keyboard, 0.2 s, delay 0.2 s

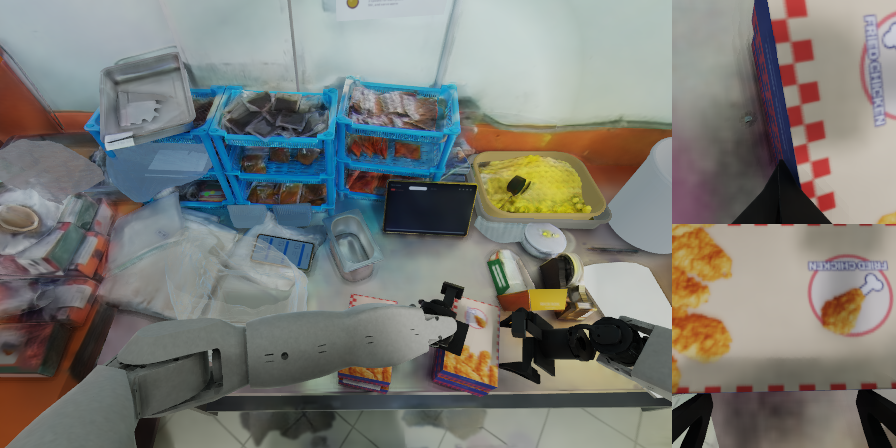R 370 753 206, -56 80 20, 32 -2 95, 90. L 244 767 233, 34 92 18, 86 -23 -46, 0. Base. Head 0 55. Camera 849, 0 82 58, 100 0 0

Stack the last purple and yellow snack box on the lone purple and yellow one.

R> d7 r4 s6 L> a1 r8 s3 k1 l1
